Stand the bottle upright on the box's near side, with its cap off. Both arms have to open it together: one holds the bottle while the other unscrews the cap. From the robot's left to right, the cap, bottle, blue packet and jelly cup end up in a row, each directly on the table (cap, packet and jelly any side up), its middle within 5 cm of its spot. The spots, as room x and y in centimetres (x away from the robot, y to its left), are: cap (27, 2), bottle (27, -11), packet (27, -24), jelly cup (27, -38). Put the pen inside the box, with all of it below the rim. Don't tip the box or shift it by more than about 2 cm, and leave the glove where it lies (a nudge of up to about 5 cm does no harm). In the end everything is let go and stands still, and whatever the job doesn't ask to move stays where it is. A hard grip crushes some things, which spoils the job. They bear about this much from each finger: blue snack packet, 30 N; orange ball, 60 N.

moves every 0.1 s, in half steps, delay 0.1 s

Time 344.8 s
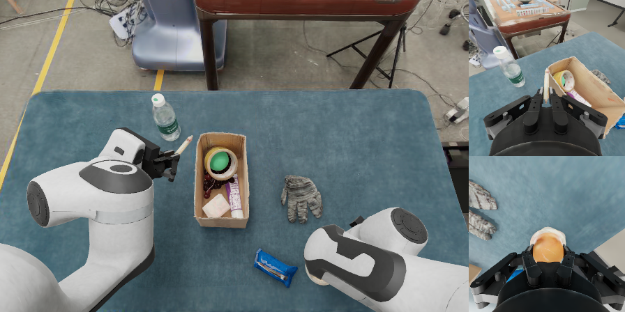C566 R560714259481597485562500422060e558554211 L461668321540575554584494446012e435553204

R497504507498500501525 L522440476484528508490
R498502501498500501525 L525458469481536510490
R500500500500500500525 L527482468478540514490
R499498498500500500519 L527498468478542517490
R499468496500500500510 L528510477479542519490
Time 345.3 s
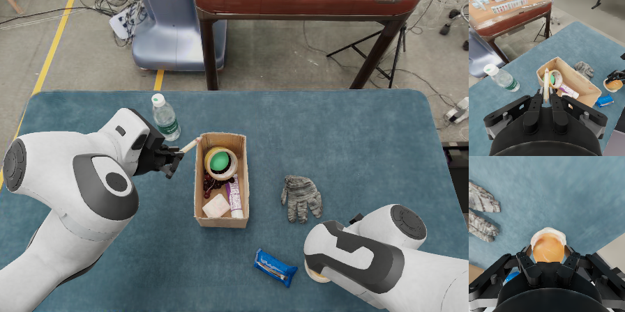C566 R560714260481597485562500422079e558555212 L467658317544581538570495429012e433551194

R499438496 L528514484482540519490
R499430496 L520514494485530517490
R499408496 L519518500486530519490
R502396492 L520520501486532519490
R504408488 L515520505488528518490
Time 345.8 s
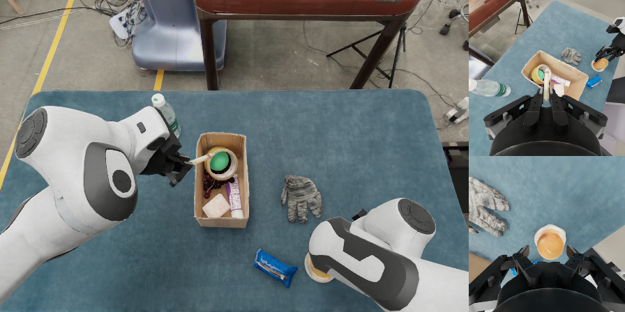C566 R559705262479597485563501422085e557553203 L473659311542588520548497412012e433551195

R507432486 L518518505487532520490
R510460482 L520518501488538522490
R512482475497502495500 L524514501489542527490
R513494472497502495500 L526512500490546528490
R514496474496502493500 L527510501493548529490
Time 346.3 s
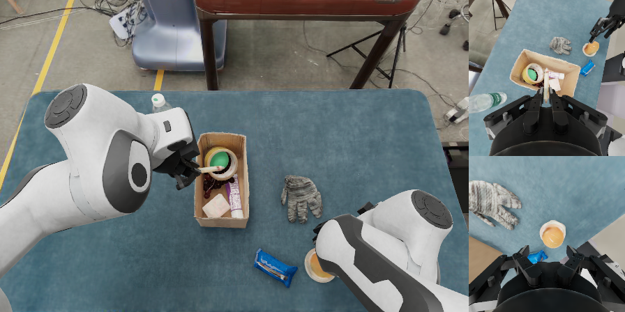C566 R558697263479597486563503423085e555551192 L478660308535593508529497404012e434552197

R512496475497502495500 L529508500494550528490
R511494481 L529506500497550528490
R506494487 L528504498497550528490
R503494493 L528502498500550529490
R501496497 L527500501502548528490
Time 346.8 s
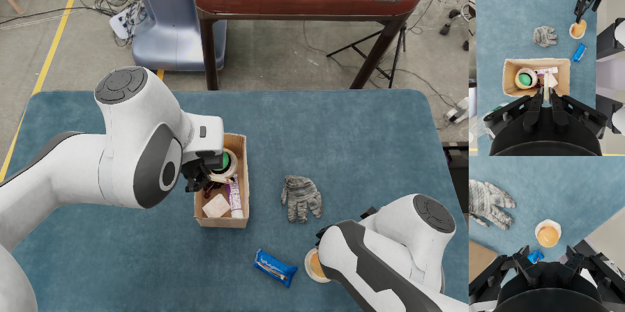C566 R560697260480597485562500422085e555551190 L484659304521598499498499400012e436552200

L518502505500536522490
L513502508500530519490
L507502510502526518490
L507502510502526518490
L507502510501522516490
